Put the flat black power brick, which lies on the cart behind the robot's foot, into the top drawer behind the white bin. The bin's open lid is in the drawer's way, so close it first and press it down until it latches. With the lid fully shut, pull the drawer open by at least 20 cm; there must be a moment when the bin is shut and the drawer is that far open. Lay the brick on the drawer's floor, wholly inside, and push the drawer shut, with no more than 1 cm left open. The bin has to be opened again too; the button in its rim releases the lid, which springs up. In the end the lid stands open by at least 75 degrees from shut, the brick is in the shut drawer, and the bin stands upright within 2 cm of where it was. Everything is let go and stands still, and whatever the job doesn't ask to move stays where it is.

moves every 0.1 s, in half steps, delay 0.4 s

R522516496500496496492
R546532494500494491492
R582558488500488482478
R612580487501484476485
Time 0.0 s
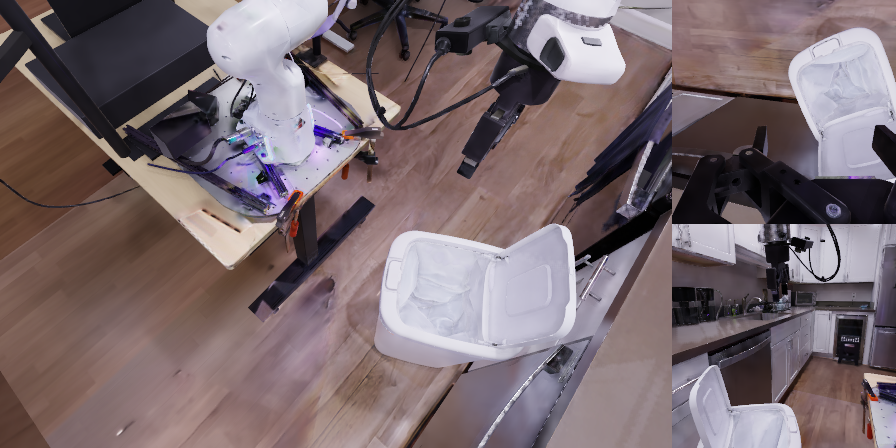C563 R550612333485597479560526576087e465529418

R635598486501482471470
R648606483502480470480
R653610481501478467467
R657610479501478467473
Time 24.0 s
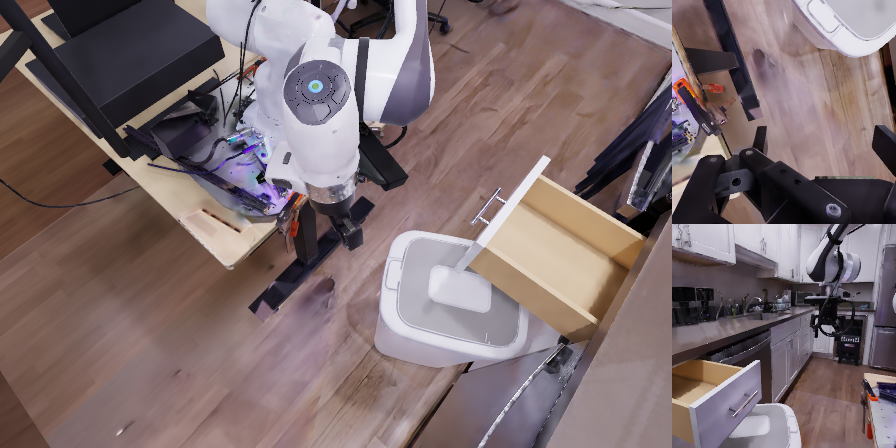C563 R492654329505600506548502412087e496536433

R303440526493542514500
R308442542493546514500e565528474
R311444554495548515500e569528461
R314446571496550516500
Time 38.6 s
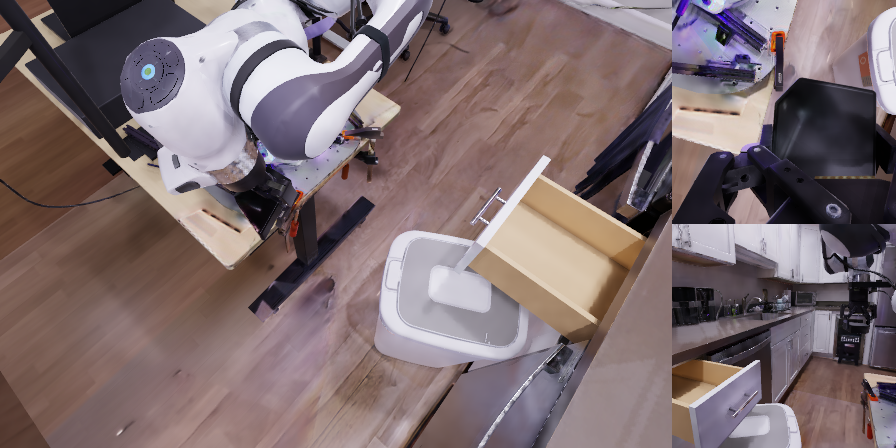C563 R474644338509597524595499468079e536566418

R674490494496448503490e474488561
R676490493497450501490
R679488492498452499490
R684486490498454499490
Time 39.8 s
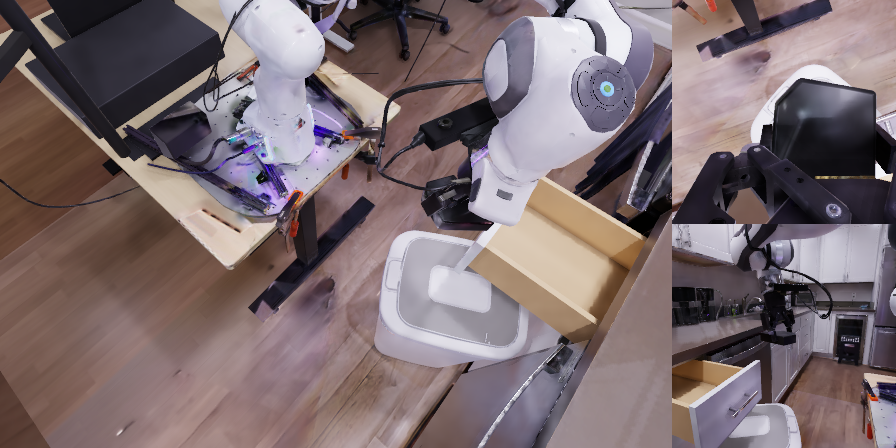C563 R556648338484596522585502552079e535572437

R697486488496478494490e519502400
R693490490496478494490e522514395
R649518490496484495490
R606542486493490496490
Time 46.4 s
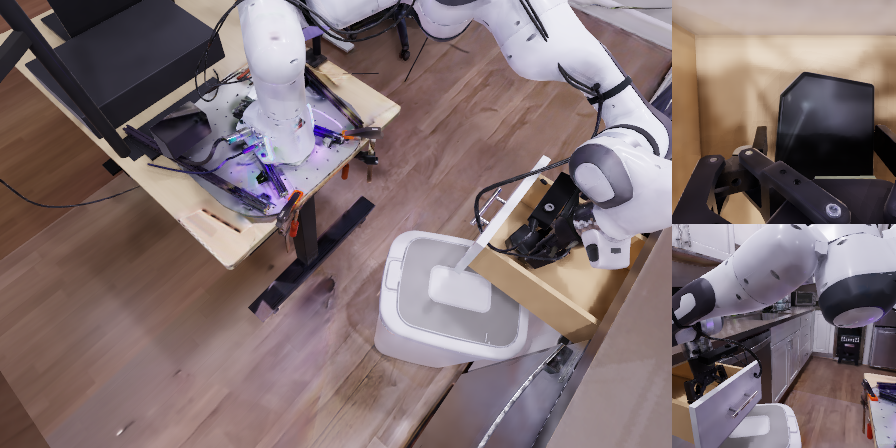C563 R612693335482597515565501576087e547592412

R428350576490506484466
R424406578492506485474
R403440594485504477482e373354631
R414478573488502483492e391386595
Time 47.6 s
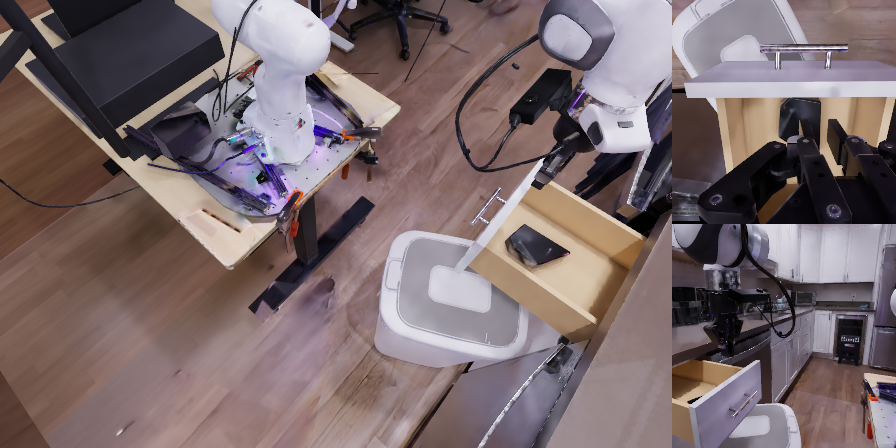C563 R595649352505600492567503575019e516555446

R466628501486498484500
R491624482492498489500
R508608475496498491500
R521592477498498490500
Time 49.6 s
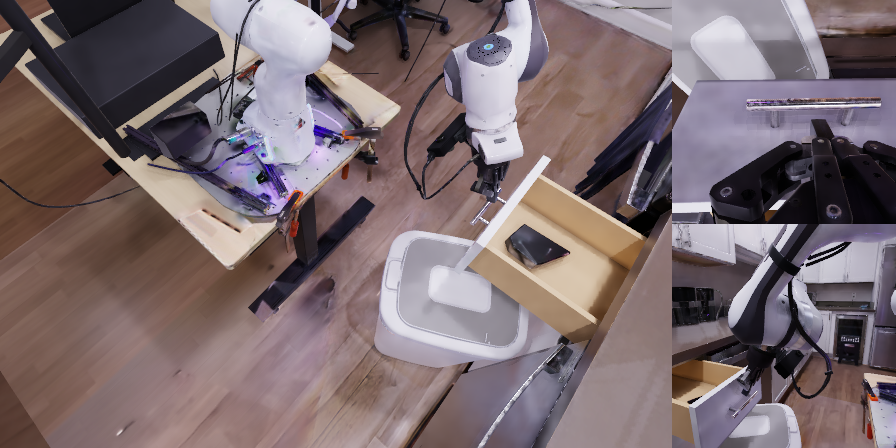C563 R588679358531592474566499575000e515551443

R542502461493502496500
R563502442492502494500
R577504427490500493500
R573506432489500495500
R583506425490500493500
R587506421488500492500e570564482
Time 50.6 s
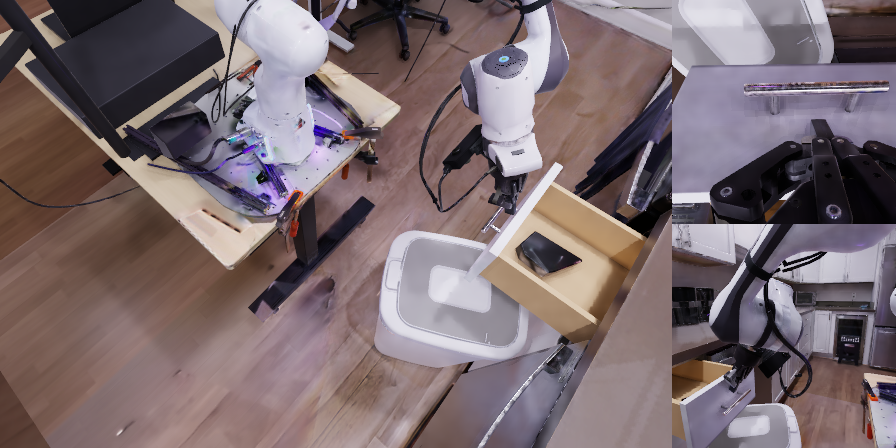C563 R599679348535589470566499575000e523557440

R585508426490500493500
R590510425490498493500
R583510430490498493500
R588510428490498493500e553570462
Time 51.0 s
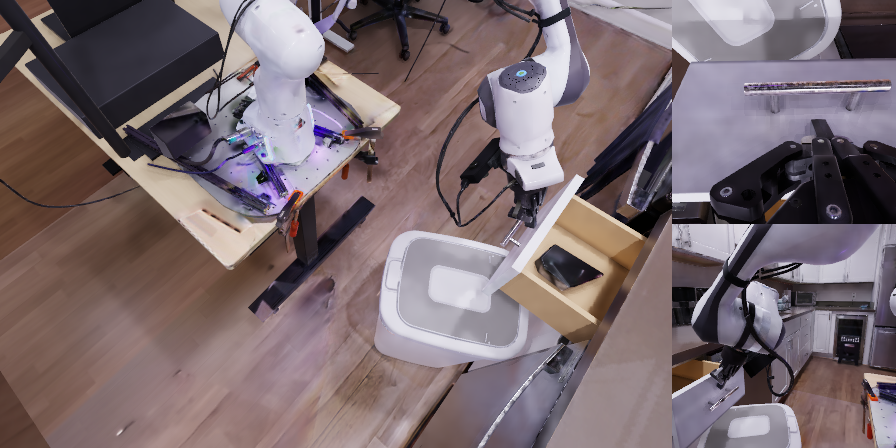C563 R609679339538586467567499575000e529562436

R592512425491498491500e551572456
R584512433493498492500
R584512433492498494500
R580512435492498494500
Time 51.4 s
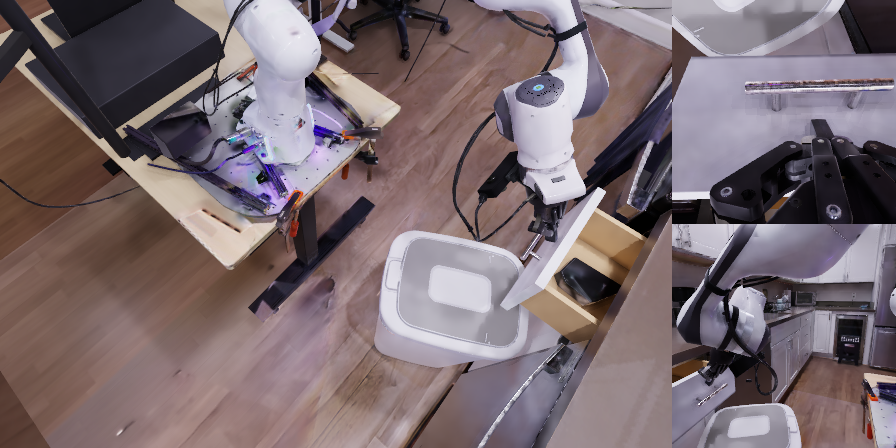C563 R618679331541584464567500575000e535569432

R566514450493498496500
R563516456496500495500
R558516460
R550518467
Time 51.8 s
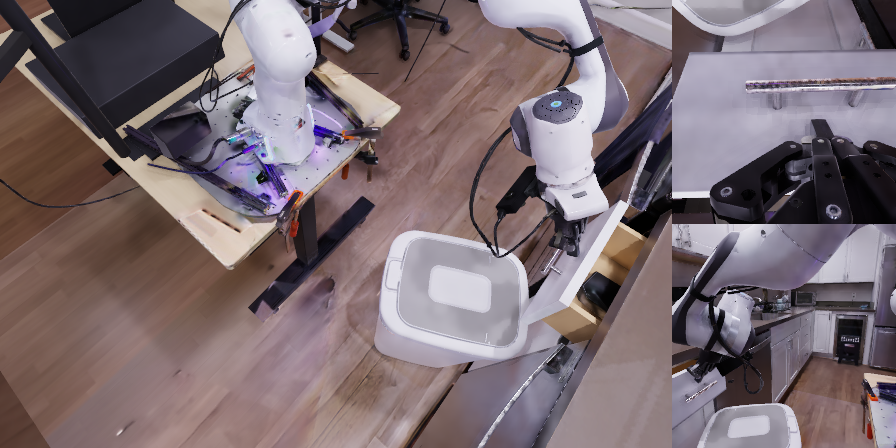C563 R627679323544581461566500575000e540574427

R548518471
R545518473
R541518476
R538518479
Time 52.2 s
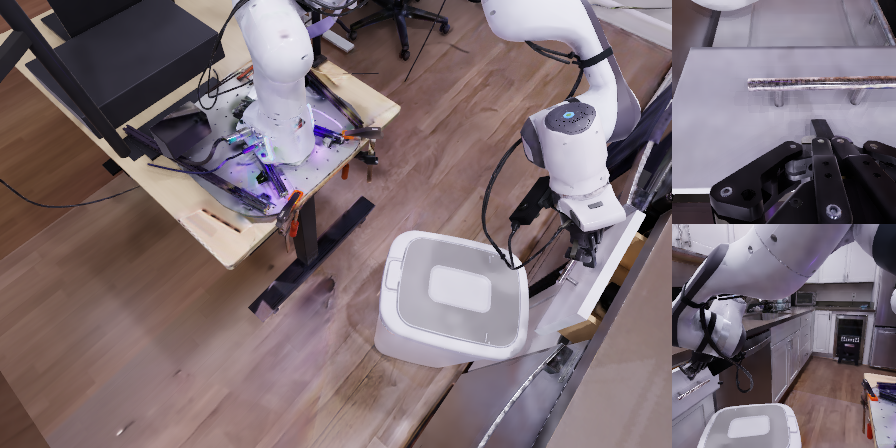C563 R632678317546579459567500575000e543579424

R536518482
R534518481
R533518483
R532518485
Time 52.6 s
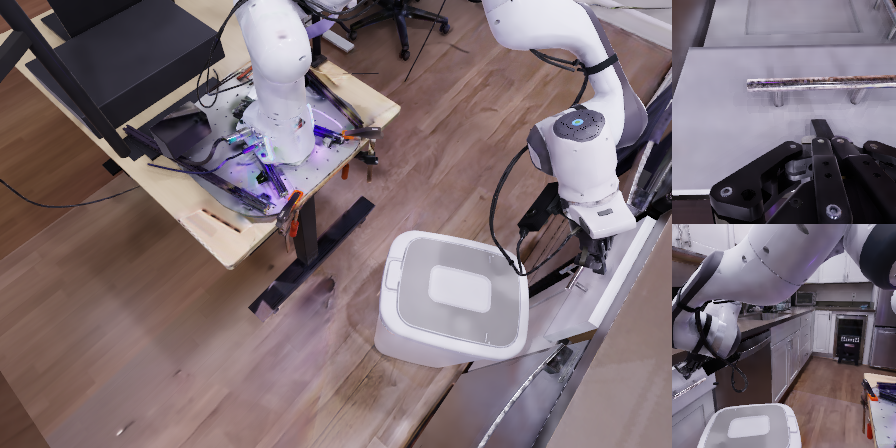C563 R636678314546578459567499574000e544582422

R528518489
R524518492
R521518495e508522488
R517518497e507520490
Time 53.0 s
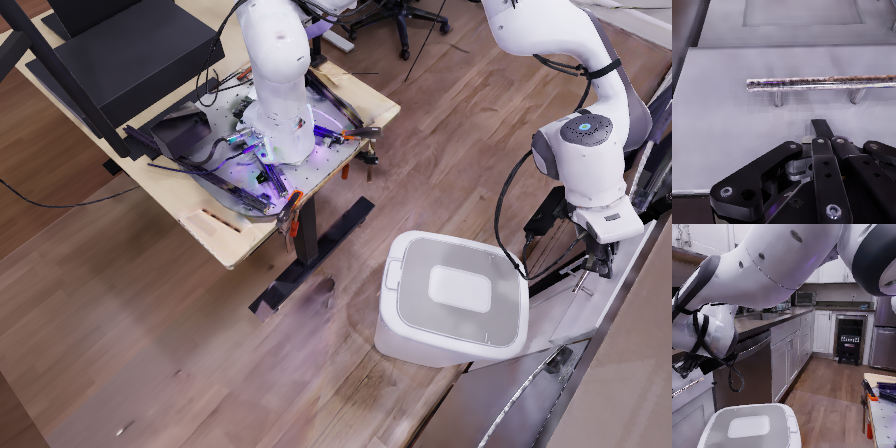C563 R638678312547578459567499574000e545584420

R516518499
R516518499
R513518500
R511516501
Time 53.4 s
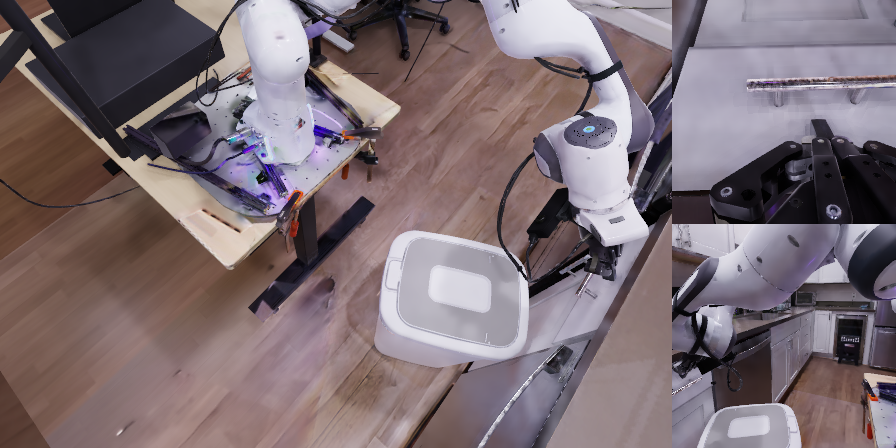C563 R639678311547578459567500574000e545585419

R508514502
R505510503
R502506501
hold
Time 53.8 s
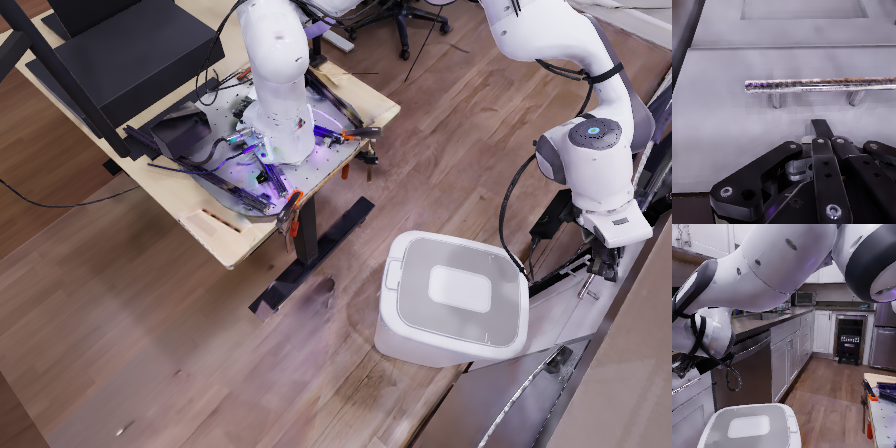C563 R640679311546579459567500575000e546586419

hold
hold
hold
R478490516
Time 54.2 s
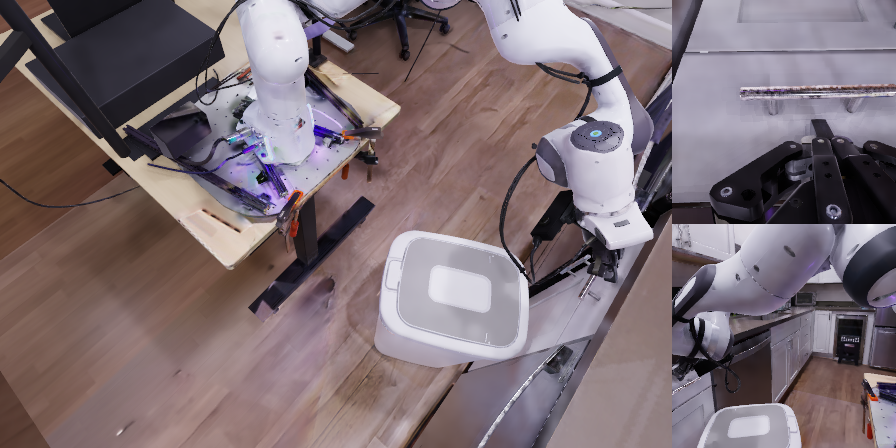C563 R641681311546579460566500575000e546587419

R460480534
R419476558501498503500
R381472581502496505500
R341494583507490513500
R313518578513486518500e432366519
R295540564519484525500e435374496
R291552558522482527500
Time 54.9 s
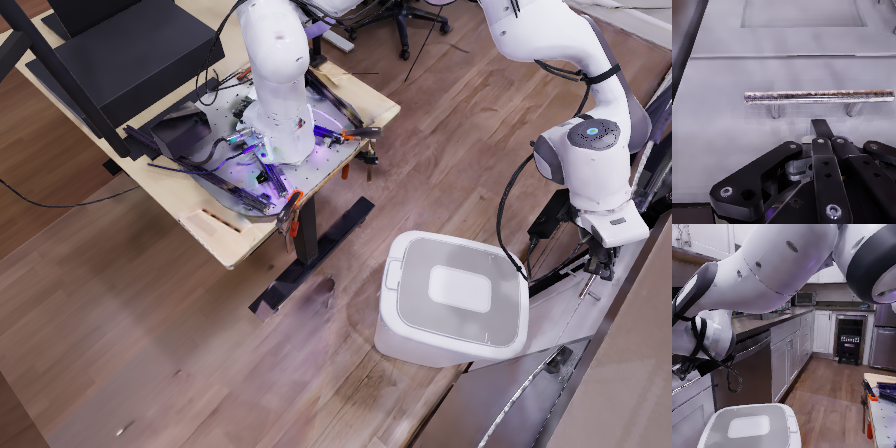C563 R636680314545580460566501575000e544583421

R296558562525480526500
R302560563525476526500
R305560565525476526500
R306560563525476526500
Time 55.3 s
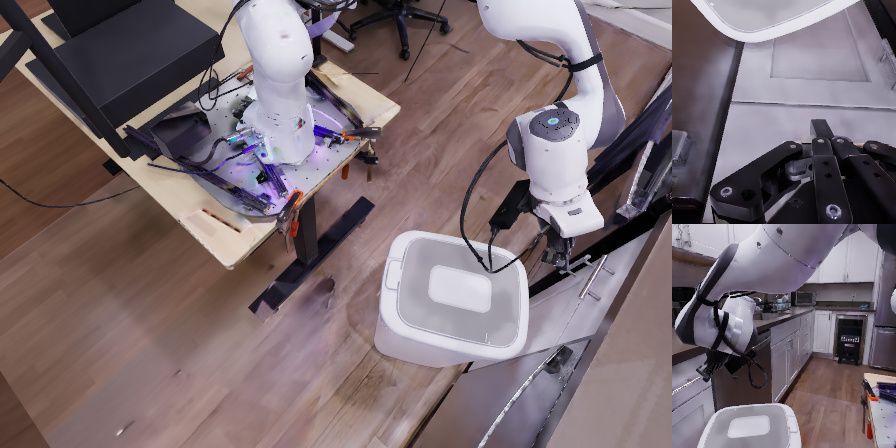C563 R612685319537586465562505579000e539572423

R307560561524476528500e458440459
R309558558524478528500e465448455
R318562558523478525500
R330564557523480521500
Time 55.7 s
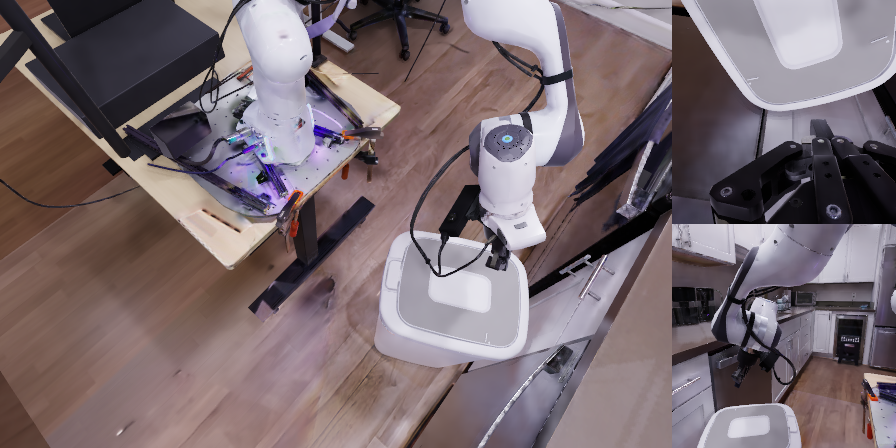C563 R585695323527594478553505584000e535564420

R357576553519484516500
R377586548514488512500
R403596541508492506500
R418604533503494504500
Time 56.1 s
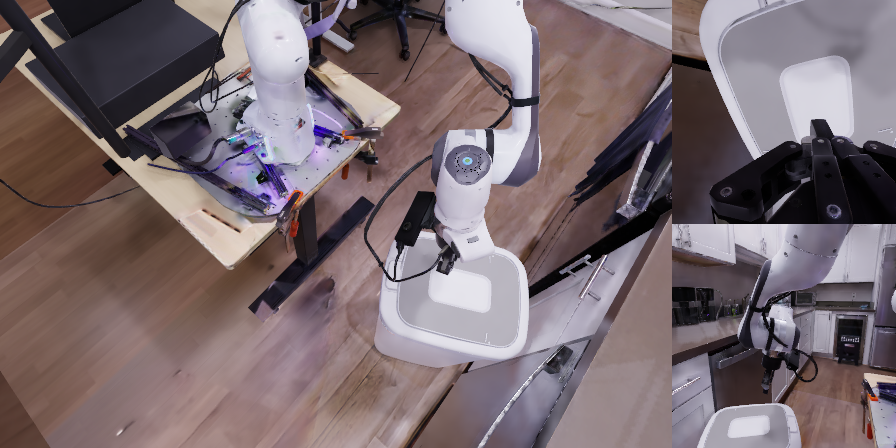C563 R559706327514598489545504589000e534562414

R431602525e539568473
R442596518e538570474
R460566509
R470536501
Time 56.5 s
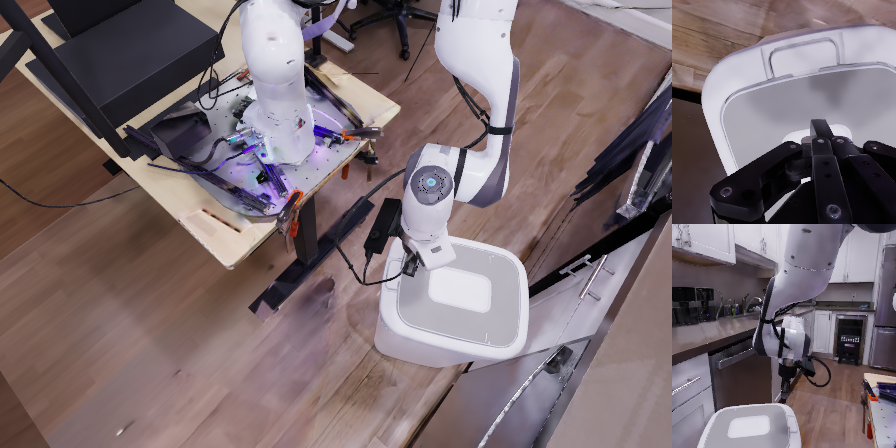C563 R545718332510599497541499591000e537566408

R482514500
R487500503
R488498505
R486498506
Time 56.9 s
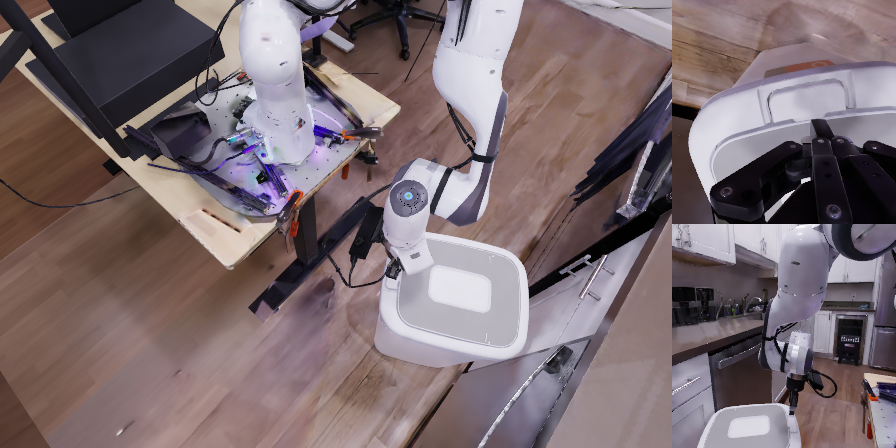C563 R539730334509600498540499592000e541574405

R483498507
R483498507
R486496506
R494496504
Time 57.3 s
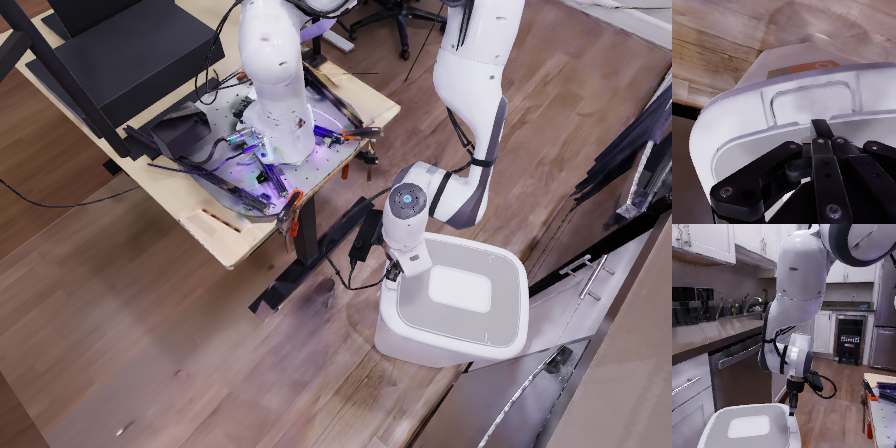C563 R540731334510599497540499592000e542576404

R499494502
R502494501
R504494502
R504494502
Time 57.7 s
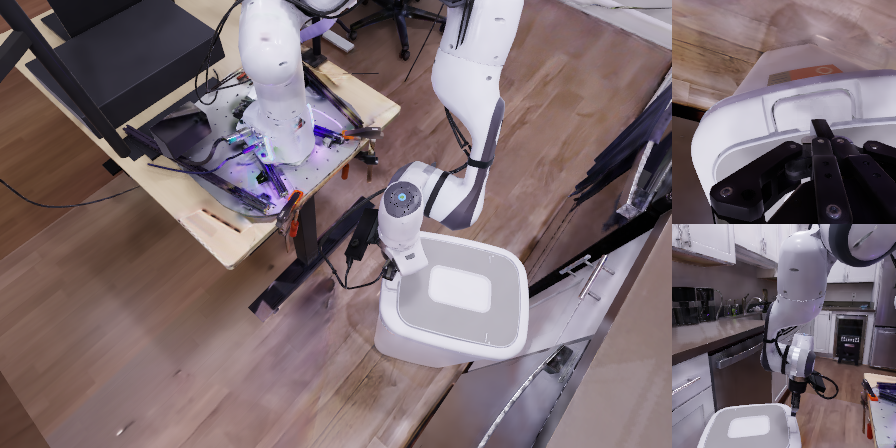C563 R537731335509599497540499592000e542576404

R504496502
R501496503
hold
hold
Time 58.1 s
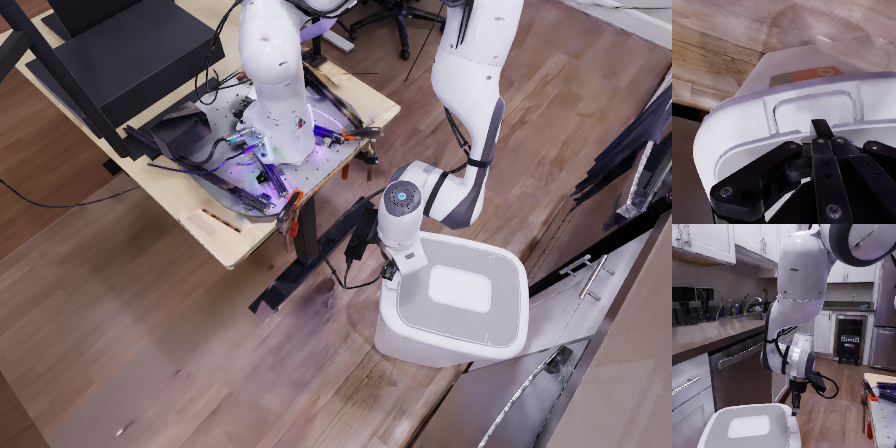C563 R538731334509600496539500592000e542575405

hold
hold
hold
hold
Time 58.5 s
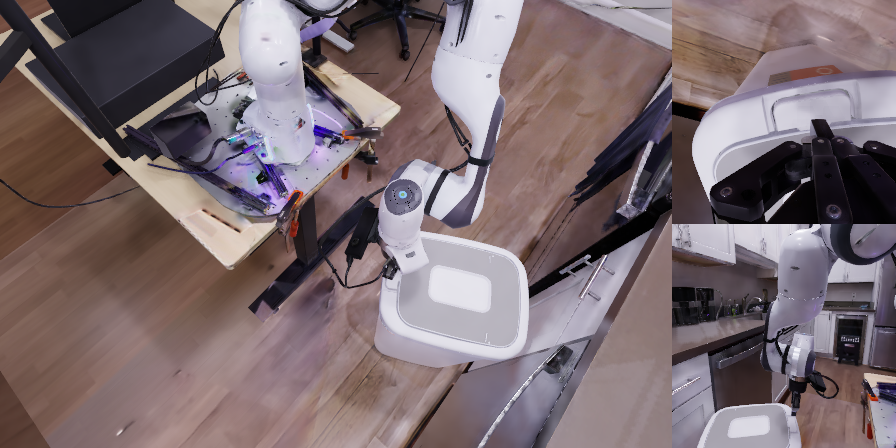C563 R538730335509599496539500592000e541575405

R501520498
R501538498
R502550496
R499560493
R500560487
R499560484
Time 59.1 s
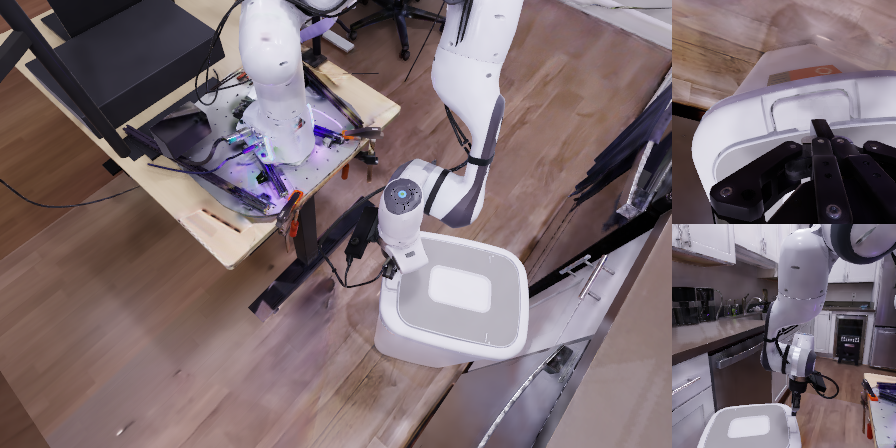C563 R538731335510599496540500592000e542576405

R499556484
R501554485
R501544485
R503536486
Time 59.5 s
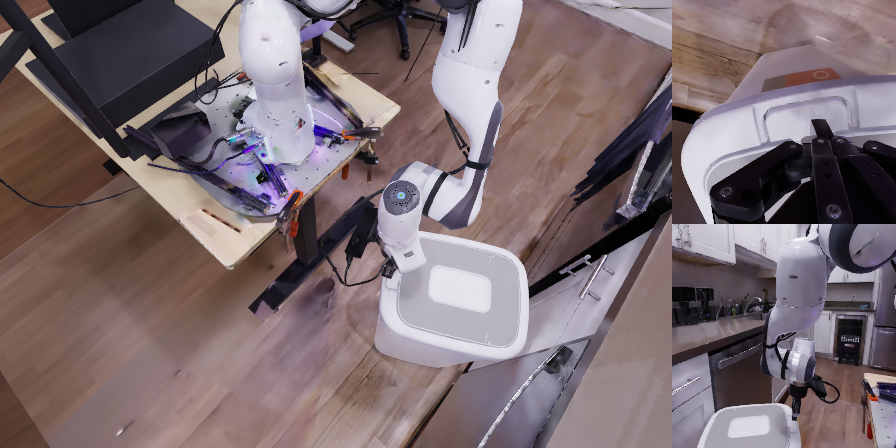C563 R538736337509600496541500591000e543579405

R502528487
R504522488
R503520490
R503520490
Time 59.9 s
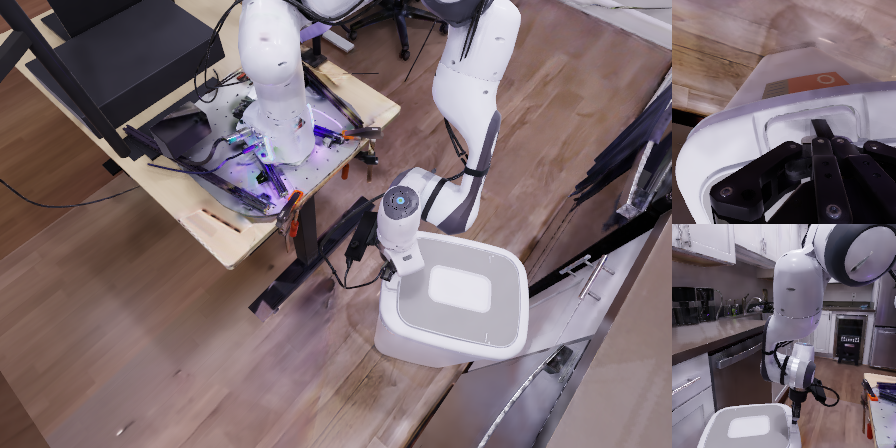C563 R538740336508600495541501591000e545583405

R500518491
R501516494
R503514495
R504512497
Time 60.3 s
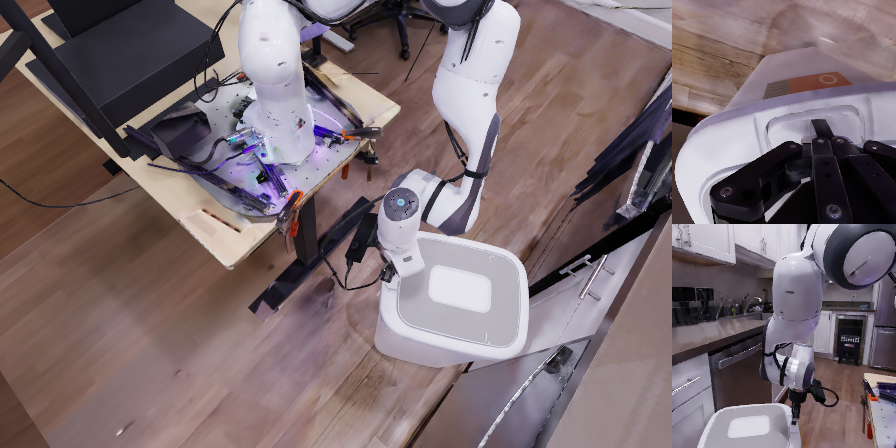C563 R538741335508600495540501592000e545584404

R504512497
R505512498
R505512498
R503512499
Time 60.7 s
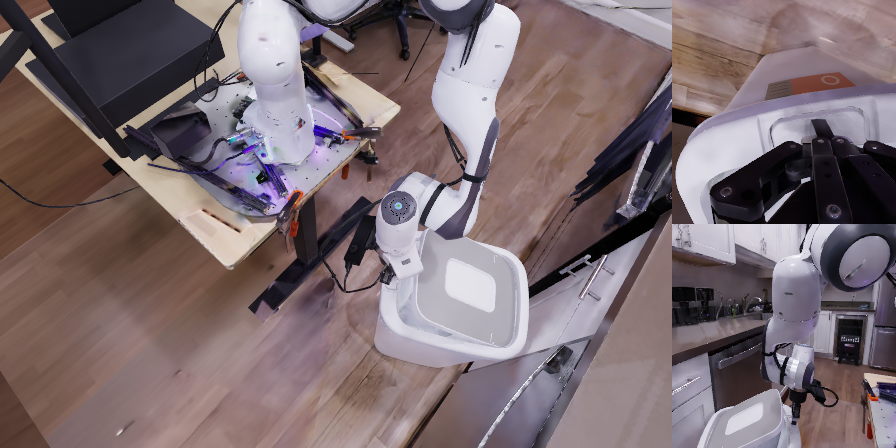C563 R537741335509599496540500592000e545585403

R503512499
R503512499
R503512499
R503512499
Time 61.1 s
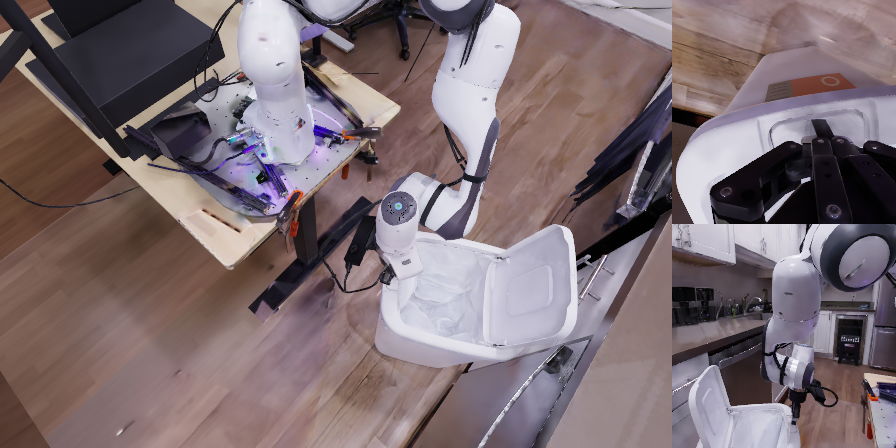C563 R538741335509599496540500592000e545585403

R503512499
R502488501
R500466500
R500426500500500500514
R502386501500500500505
R523350503502500501535
R543326508502502501526
R561328513503504499540
R567340518503504499540e410360535
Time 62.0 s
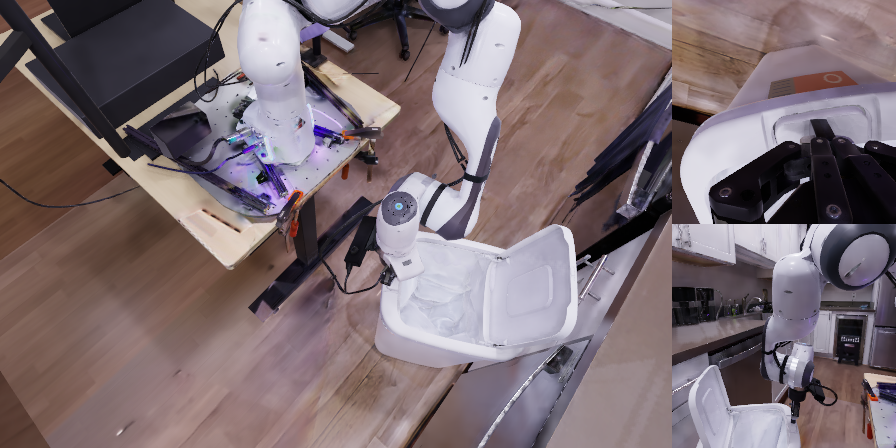C563 R538737332509599495539501592011e543581403

R554370523503504499540
R538394522502504501540
R515432523503504504540
R497460523503504504535
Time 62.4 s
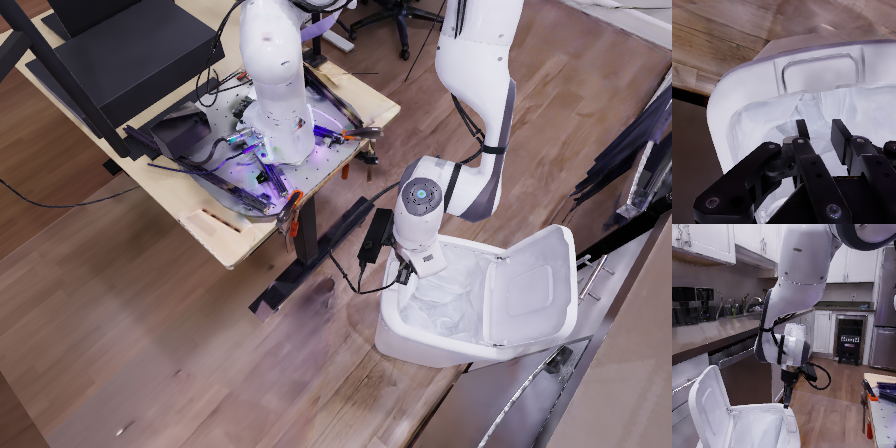C563 R548716328510599495538501592034e536566406

R486480527503504504526
R483488525502502505517
R484488523502502505508
R486486522
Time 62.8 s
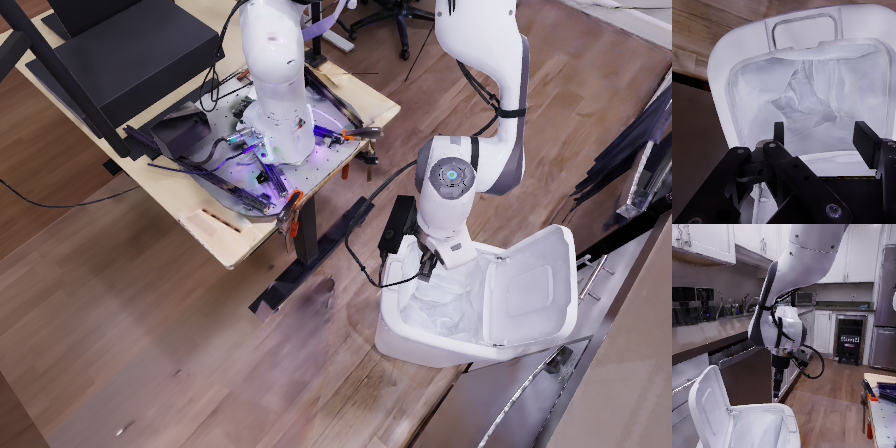C563 R555704328512599495539500592070e530557408

R492486521
R495488515
R496490507
R498494499
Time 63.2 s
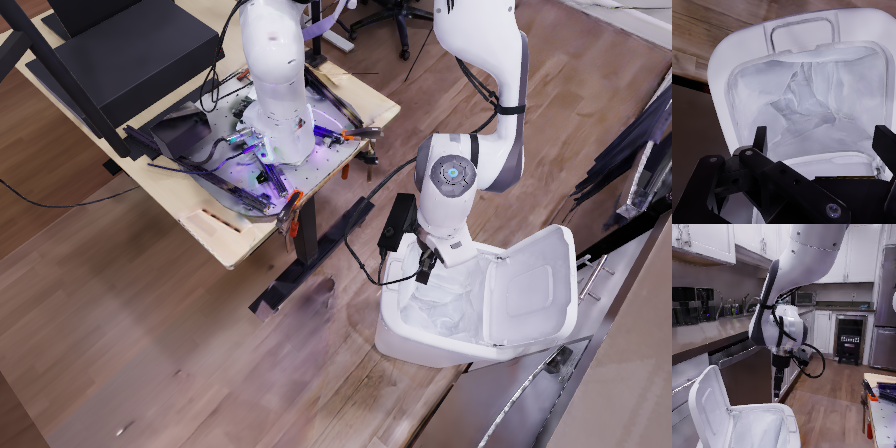C563 R553704329510599496539500592087e529556409

R498498495
R500500496
R500502496
R502504496
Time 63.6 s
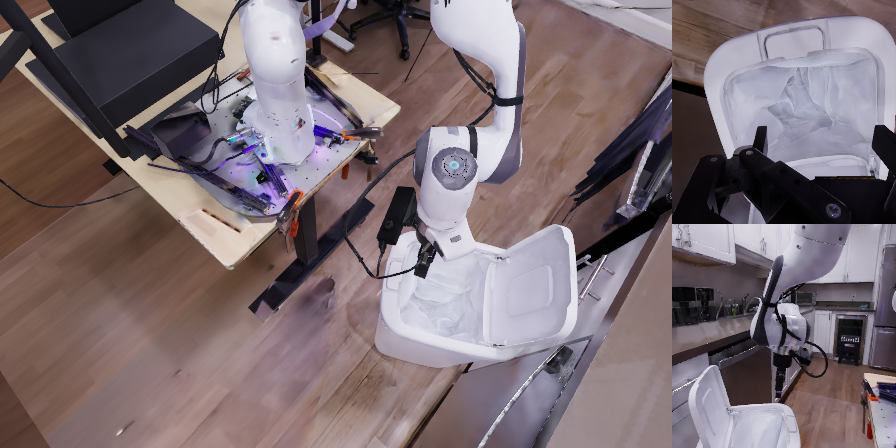C563 R553703332509600496539500592087e528554410

R502504496
R502504496
R502504496
R502504496
R502504496
R502504496
R502504496
R502504496
R502504496
R501504498
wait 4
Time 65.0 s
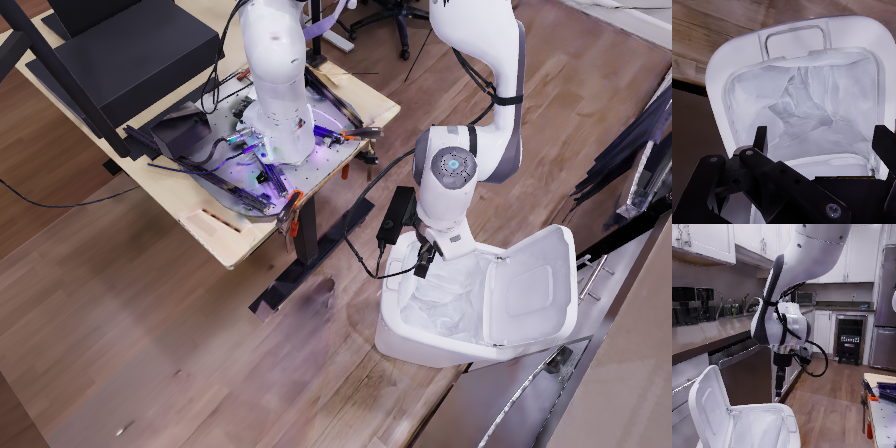C563 R553702331509599496540500592087e527554410

hold
hold
hold
hold
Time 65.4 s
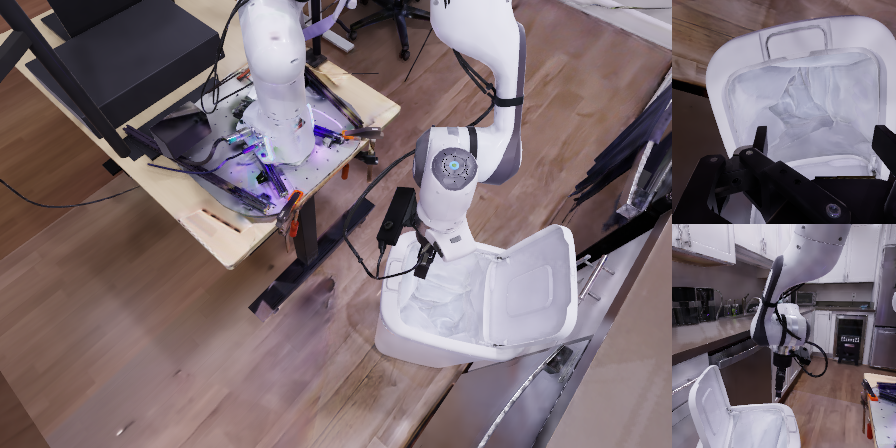C563 R553703331509600496539500592087e528554410

done
